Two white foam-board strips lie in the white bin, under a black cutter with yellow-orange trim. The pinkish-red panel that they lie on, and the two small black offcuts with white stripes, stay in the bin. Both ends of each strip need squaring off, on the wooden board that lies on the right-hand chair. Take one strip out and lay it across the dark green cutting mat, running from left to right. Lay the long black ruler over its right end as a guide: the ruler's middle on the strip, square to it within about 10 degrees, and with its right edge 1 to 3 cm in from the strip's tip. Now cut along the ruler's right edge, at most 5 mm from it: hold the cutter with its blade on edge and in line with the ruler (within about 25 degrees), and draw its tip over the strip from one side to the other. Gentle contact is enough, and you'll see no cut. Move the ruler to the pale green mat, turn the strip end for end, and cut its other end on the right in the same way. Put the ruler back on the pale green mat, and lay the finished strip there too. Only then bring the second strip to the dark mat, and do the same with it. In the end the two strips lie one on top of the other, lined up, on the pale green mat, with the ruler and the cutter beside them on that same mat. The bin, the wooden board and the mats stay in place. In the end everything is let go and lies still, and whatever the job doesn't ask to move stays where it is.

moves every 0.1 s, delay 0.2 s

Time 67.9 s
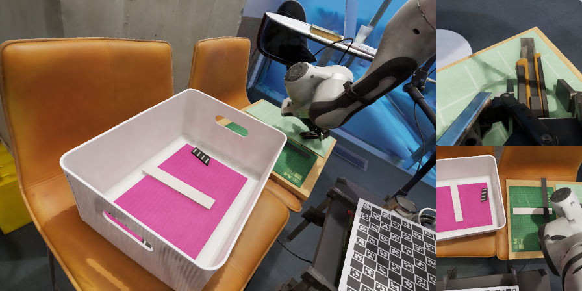C536 R632604434569566529541497409049e616477335

R500502501501501500466
R500502500501501500468
R500502500501501500468
R500502500500501500468
hold
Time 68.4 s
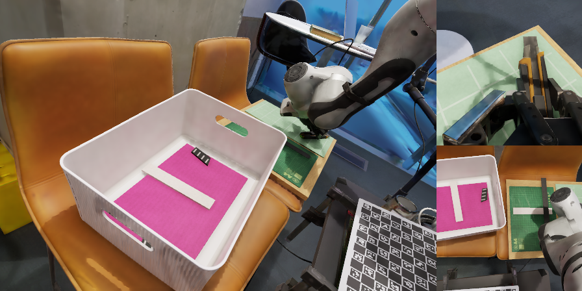C536 R632605435569566530541498409032e616478335

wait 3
R500498500
R500495500
R498487499498499503490
R496478499496498506490
R491468498493495513490
R487458494489493517490
R483453488486491521490
R479450482484490523490
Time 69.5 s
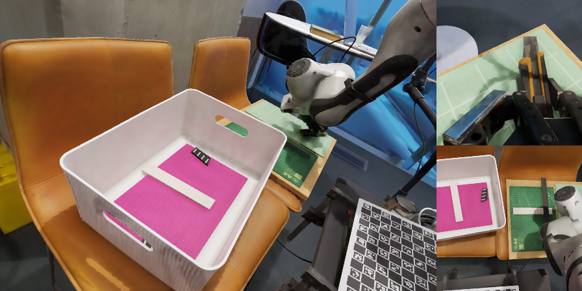C536 R630603437565570530543500409032e619476335

R474453477483489524490
R470456474483488524490
R466461473484487523490
R463465473485487523490
R461469473485486523490
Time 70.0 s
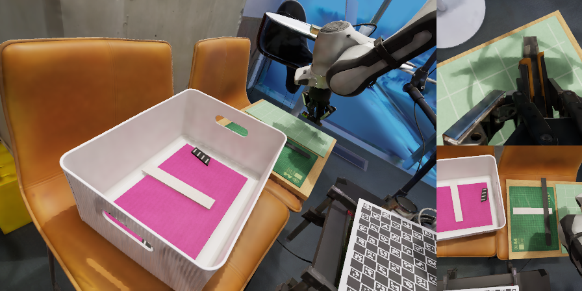C536 R621590438539589522550499414032e632461335

R460471474485486523490
R460474474486486522490
R460476475486486522490
R460479475486486521490
R459481476486485521490
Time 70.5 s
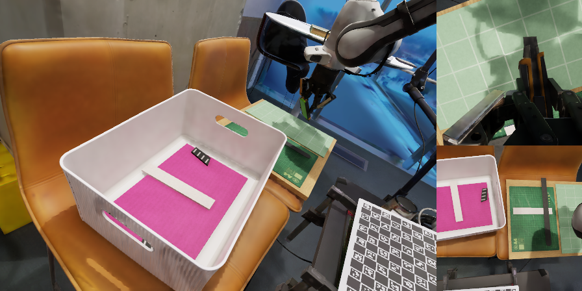C536 R606582434508599510560503420032e643455335

R459484479486485521490
R459488481486485522490
R460494484486485522490
R461498485486485523490
R464500487486485523490
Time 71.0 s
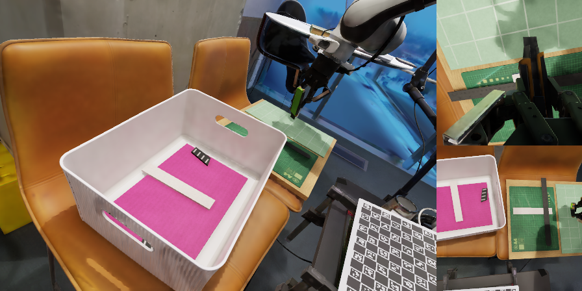C536 R593577428481598493567508427032e651457338

R467501488487486523490
R475500490491488517490
R478500491492489516490
R479499490492489515490
R481496489494490512490
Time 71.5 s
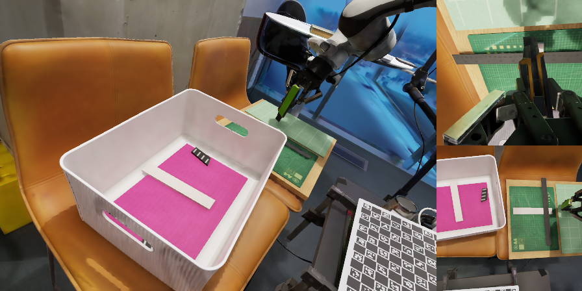C536 R584580427459588477572515432032e657468344

R483497490494490512490
R484498489495490511490
R485496489496491510490
R487497489496492509490
R488496489496492508490
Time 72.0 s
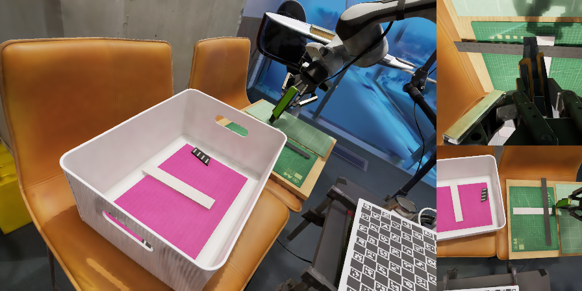C536 R581582426450581469573520434032e659476348

R489496488497492507490
R489495489498492506490
R489494489499493505490
R490493488499493504490
R491491488499493503490
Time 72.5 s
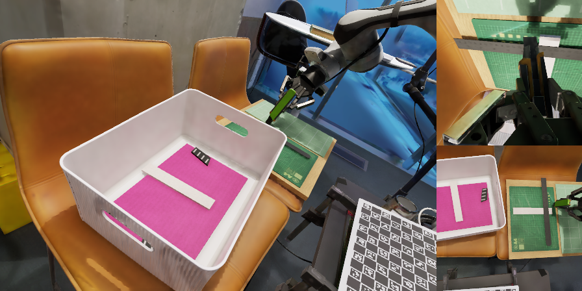C536 R580584426446577465573522435032e659482349

R491490487499493503490
R491490487499494502490
R491490487499494502490
R493492489500495502490
R496494492500496501490
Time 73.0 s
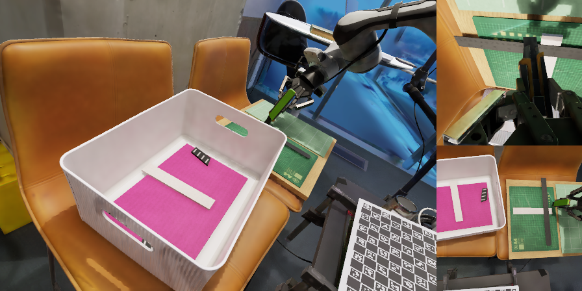C536 R579584426445575464573523436032e659483350

R499496495
R501497497
R502498499
R503499499
R503500499
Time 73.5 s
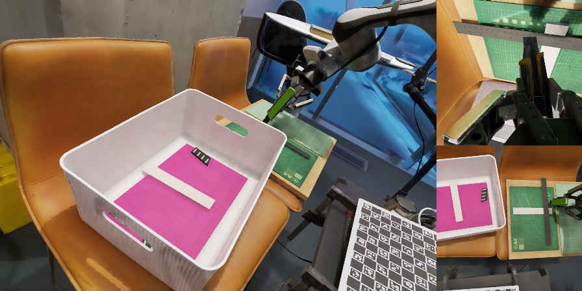C536 R577582424445574461575525439032e658483350

R503502499
R502502498
R501502498
R500501498
hold
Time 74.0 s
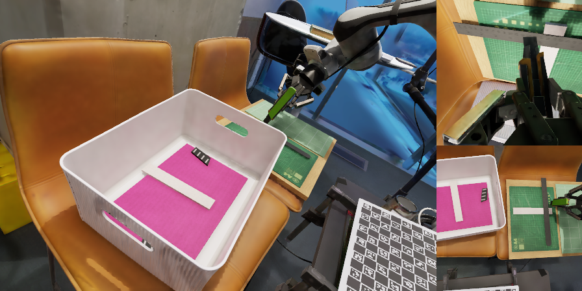C536 R577582424445574461576524439032e658482349

hold
hold
hold
hold
hold
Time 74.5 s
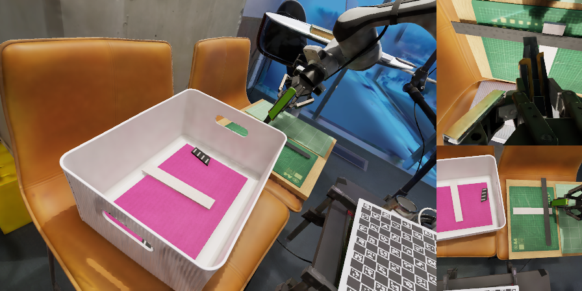C536 R577582423446574461576524439032e658482349

hold
R501502500
R502504499
R503505498
R504506498
R504506499
R504505499
R503504500
R502502501
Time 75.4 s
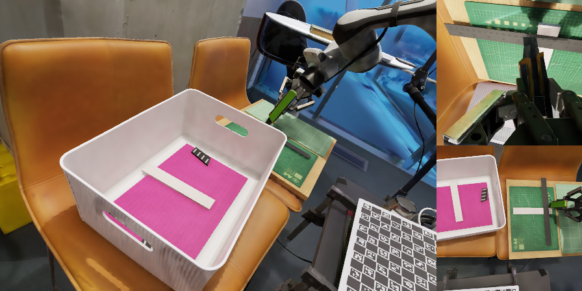C536 R578584422446574460576522439032e659482349

hold
R500500502
R500500502
R500500502
hold
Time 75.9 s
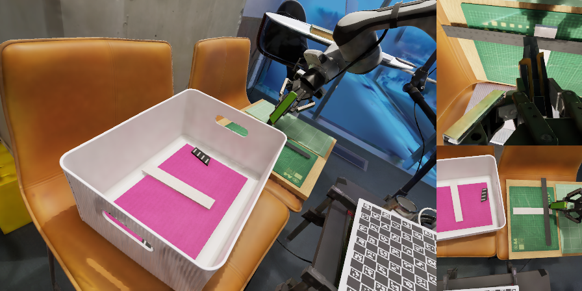C536 R579585422446574460576523439032e659482349

hold
hold
hold
R498499500
R498499500
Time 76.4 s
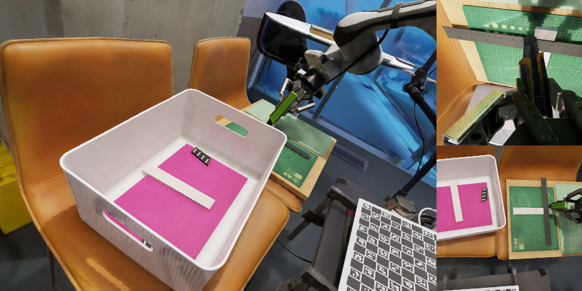C536 R579585422446574461576524439032e660481349

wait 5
R500502499
R501504498
R502505498
R502505498
R504504497
R506503495
R508503493
